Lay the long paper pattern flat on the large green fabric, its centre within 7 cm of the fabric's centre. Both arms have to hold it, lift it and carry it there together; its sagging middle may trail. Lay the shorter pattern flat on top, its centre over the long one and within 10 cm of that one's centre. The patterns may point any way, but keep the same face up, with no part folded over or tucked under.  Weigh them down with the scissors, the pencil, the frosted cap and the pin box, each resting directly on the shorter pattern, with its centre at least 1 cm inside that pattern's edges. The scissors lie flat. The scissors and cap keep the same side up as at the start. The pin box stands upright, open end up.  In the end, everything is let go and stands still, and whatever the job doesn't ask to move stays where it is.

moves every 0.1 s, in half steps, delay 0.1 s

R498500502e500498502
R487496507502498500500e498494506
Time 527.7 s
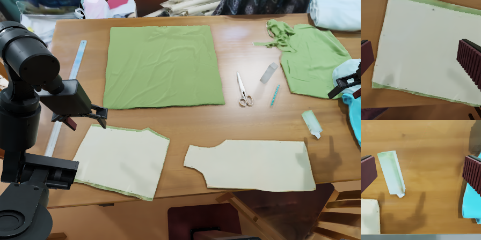C563 R653661356497600499600503506088e682630313 L433661321502600500600498507087e409633280

R475492514506496498500e497490510
R464490521508494499500e497484514
R454488527510492499500e496480520
R442484528512490497500e496474522
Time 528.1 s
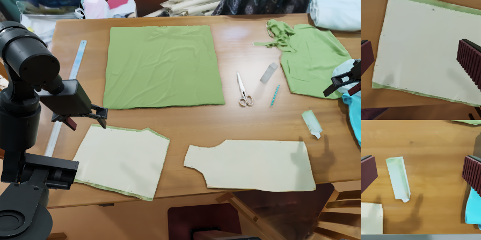C563 R647660359498600504600502509088e682627315 L433661321502600500600498507087e409633280

R432484525514488497500e496468526
R426482522514486499500e498464526
R421484516514486499500e498460528
R417488508512486499500e498454528
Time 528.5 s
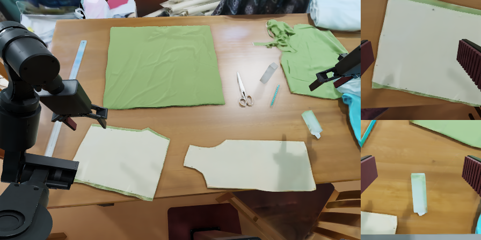C563 R635657364499599512599499517088e682622319 L433661321502600500600498507087e409633280

R418492496510486499500e502450528
R423498484508486501500e504446526
R428506474506488500500e506444525
R439512463504490498500e506442523
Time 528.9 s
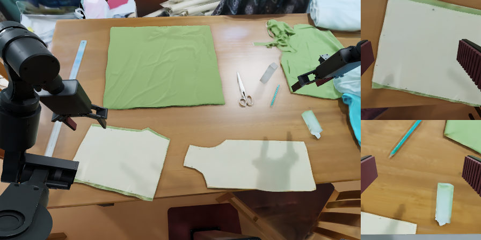C563 R616656362496598520597498526088e683611325 L433661321502600500600498507087e409633280

R451518454502492498500e508438521
R466526447498496500500e515438517
R483530440494498498500e515438513
R499534436492502495500e515436511
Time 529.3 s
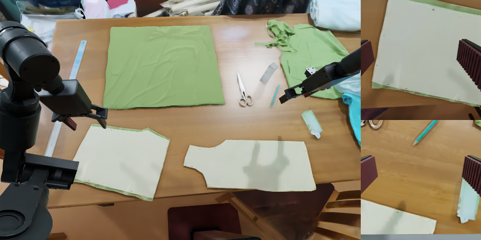C563 R606661352495598520596498530088e685598329 L433661321502600500600498507087e409633280

R511536435490506495500e517436507
R523538436488510495500e520438504
R531536436488514495500e520440502
R539534439488514495500e520444498
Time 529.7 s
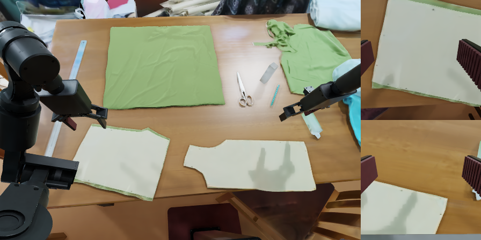C563 R608670337499599512597498524088e688586330 L433661321502600500600498507087e409633280

R545530441488516495500e520448496
R548526446488518493500e518452495
R546522451490518493500e514456495
R541518457490518495500e515462493
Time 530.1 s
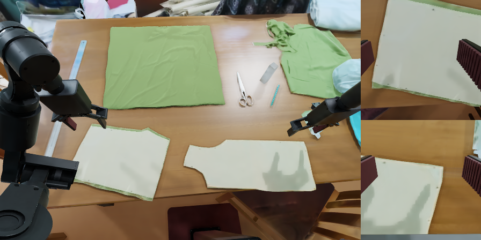C563 R617676325504600503599496511088e693576329 L433661321502600500600498507087e409633280

R537514465492516495500e513470493
R530510474494514496500e508476495
R522506480496510496500e504482496
R511502489498506498500e502490498
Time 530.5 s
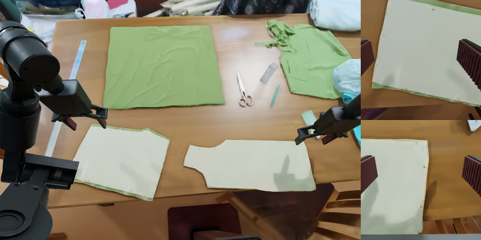C563 R624679317507600497600493501088e695570328 L433661321502600500600498507087e409633280

Re502496498
hold
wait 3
L512502501500504500500e506502502
L546512504498518498500e521506512
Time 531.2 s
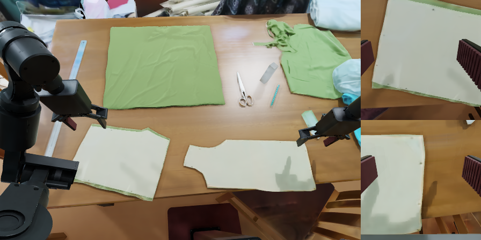C563 R625679316507600496600493499088e695569328 L433661321502600499600498507087e410634281

L590522503496536496500e543510519
L633528498496552496500e566512529
L667530489496566496500e586512535
L693530475498576496500e599508538
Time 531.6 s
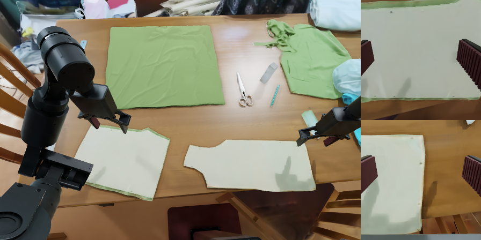C563 R625679316507600496600493499088e695569328 L454666321503600497597496476087e420635285

L706526456500582496500e612504535
L708520436502586496500e622498530
L701516419502588496500e625492524
L682512406504586498500e621486517
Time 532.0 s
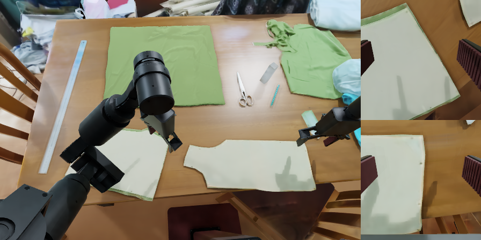C563 R625679316507600496600493499088e695569328 L496671311503600495565494424087e442636291

L656510400508580501500e614482509
L628508402508570501500e602480502
L597506411508558503500e585482497
L567506433506544502500e565484495
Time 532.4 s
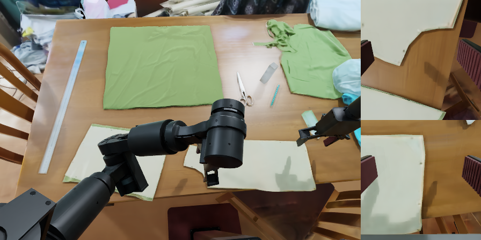C563 R625679316507600496600493499088e695569328 L527673291501600498515498401087e464633293

L539504461504526500500e536490497
L515500485502510500500e514496499
L502500496
hold
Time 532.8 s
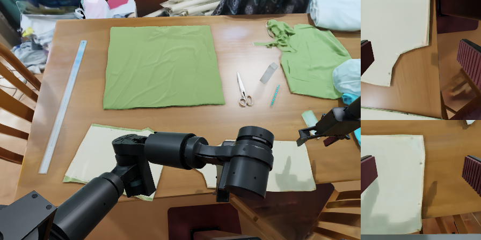C563 R625679316507600496600493499088e696569328 L534674284500600501498501400087e471631293

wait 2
R502506502500500502494 L500510496500500500494
R504512504498502504494 L501522492500502500494
R504514502498502504488 L499526492500502500488e479492514
R504512502498502504488 L498524494500502500488e478486520
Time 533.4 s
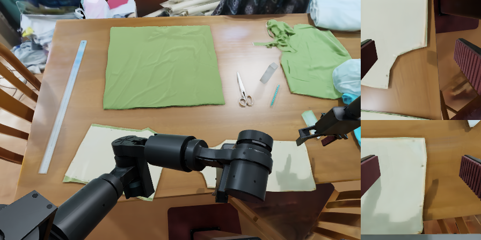C563 R625680317505600496600495499081e697568327 L534677282500600500497500400080e470631292

R504508500498500502488e504480496 L496514500500502502488
R504508502500500502488e502478496 L496512498500500502488
R504508504500502504488 L498516496500502500488
R502508502498502504488 L500516494500502500488e485488515
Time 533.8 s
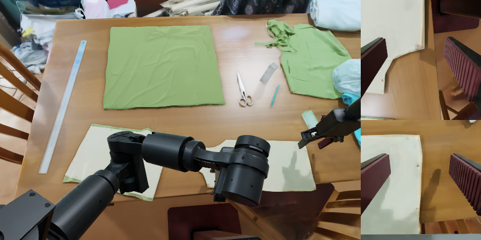C563 R626683316503600494600497498062e699566326 L534680282500600500496500400061e468630295

R502508500498500502488 L498514496500500500488e484484519
R502506500500500502488 L498512500500502500488
R502506502500502502488e500482498 L498512498500502500489
R502506502498502502494e498480498 L500512496500500500495
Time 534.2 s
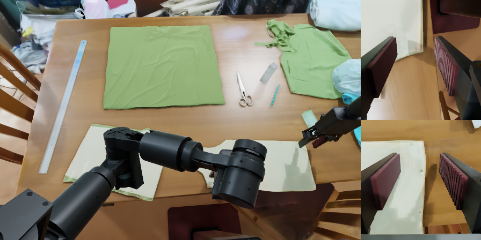C563 R626684317501600493600499498042e700565325 L534683281500600500495500400041e465629296

R502504500 L500508498
R500506500 L498508498e493490512
R500508500 L498508500e491488513
R500508500 L500508504
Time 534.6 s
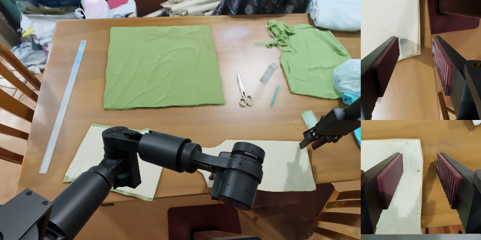C563 R626685317500600493600499497038e700564325 L534685280500600500495500400038e464628297

R500506500 L500506502
R500506500e492486501 L500506500
R500506500e492482503 L500506500
R504506500 L500506500
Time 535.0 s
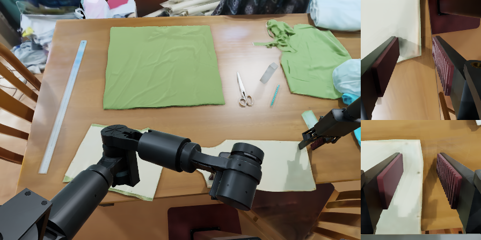C563 R627687317501600492600499497038e699563326 L534686280500600500495500400038e464628298

R500504500 L500506500e495490510
R500504500 L500506500e495490510
R500504500 L498504502
R500504500 L498504500
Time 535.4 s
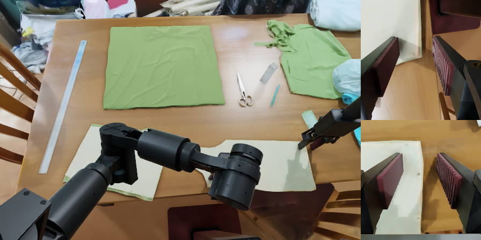C563 R626687317500600492600500497038e699562326 L534687280500600500495500400038e463627298

R500504500e492486503 L500504500
R500506500e490484503 L500504500
R500506500 L500506500
R500504500 L500506498
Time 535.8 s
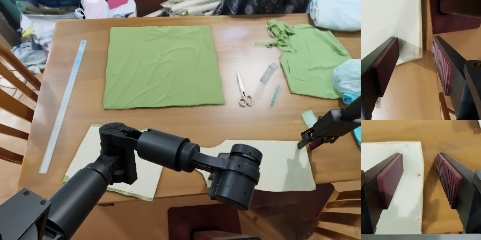C563 R626688317500600493600500497038e697560326 L534688280500600500495500400038e463627299

R500506500 L500506498
R498504502 L500504500e497492508
R498504502500498500494 L502504498500502500494e497492508
R500504500500500500494e494492502 L502504500500502500494
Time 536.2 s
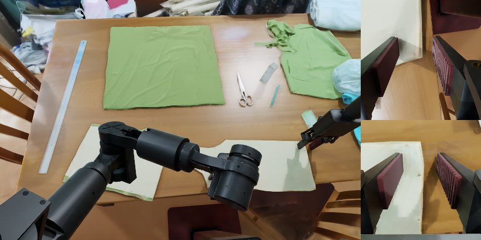C563 R626688317500600493600500497038e697560326 L534688281500600501495501400038e462626299

R500504500500500500488 L500502500500500500488
R502500500502500500488 L498498498500500500488
R514506495500502498488 L498498498498500500488
R504500498500500500488 L498500496498500500488
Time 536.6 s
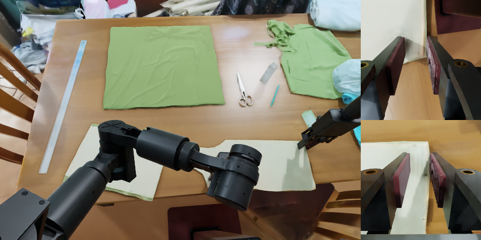C563 R624687318498600494600502498022e697559326 L534688281500600502495502400023e462626300

R504500498498500498489 L498502498500500500489
R504502498500500498491 L500502498500500500490
R502502500500500500494 L500502498500500500493
R500500500500500500494 L500500500500500500494
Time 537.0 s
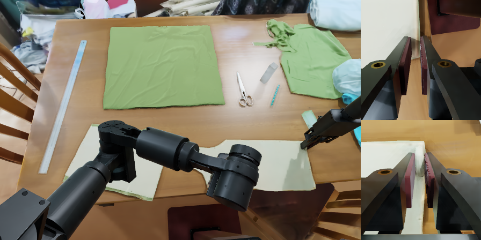C563 R625687318500600494600500498010e697559326 L534688280500600500494500400009e462626299

R502500498500502500495 L500500502500500500495
R502502500500500500495 L500502502500500500495
R502502500500500500504 L500502502500500500495
L500500502500500500504
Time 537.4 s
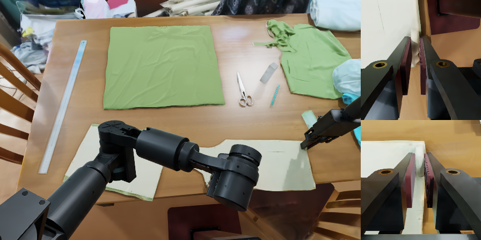C563 R625687318499600494600501498010e697559326 L534688280500600500494500400008e462626299

hold
hold
hold
R498490502 L496490506
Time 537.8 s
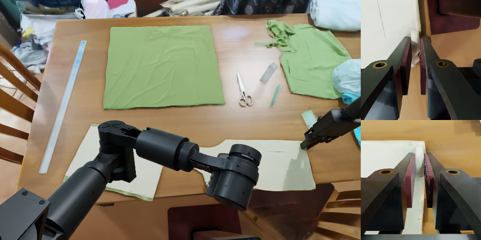C563 R625687318499600494600501499009e697559326 L534688280500600500495500400008e462626300

R496478504 L493480510
R494474506500502500500 L493476510
R495474508 L493474510500502500500
R496474506 L493474510
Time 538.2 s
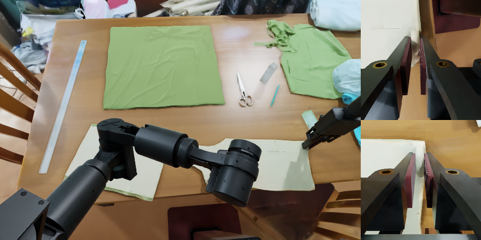C563 R625684317500600492600500498009e697558326 L533684282500600500494500400008e462625301

R493472508e496476498 L493474510
R493472508500502500500e494474498 L493474510
R493474508 L493474510
R493476508 L491476511500502500500
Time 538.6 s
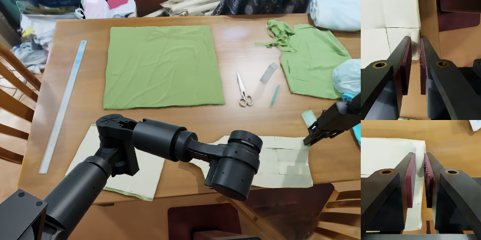C563 R624679319499600493600500497009e697554325 L531679284500600500493500400008e462622302

R491476509500502500500 L491476511
R491474509 L491476513
R491476509 L491476513500502500500
R491480511500502502500e494480498 L487480515
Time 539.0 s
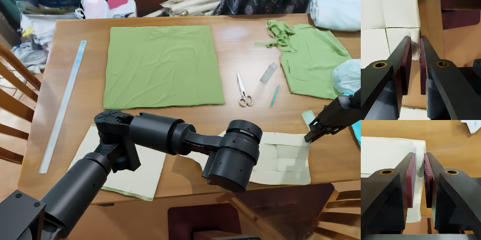C563 R622674320500600492600500496009e696552325 L529674286500600500492500400008e462620304

R489482511500504502500e492478497 L487482517502502500500
R489482513 L486484519
R489482513 L486484519
R489486513502504500500 L484486521500502500500
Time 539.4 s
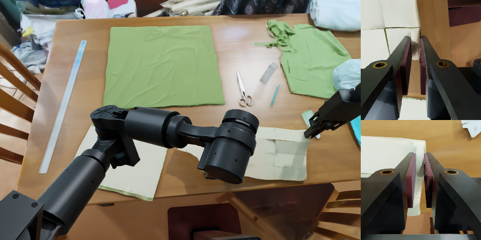C563 R620670322499600492600501494009e695549325 L527670290500600501491501400008e460618306

R487488513 L482490521
R487490513 L482490523500502502500
R487490513500502500500 L482490523
R487492513500504502500 L484492523500502500500e486506499
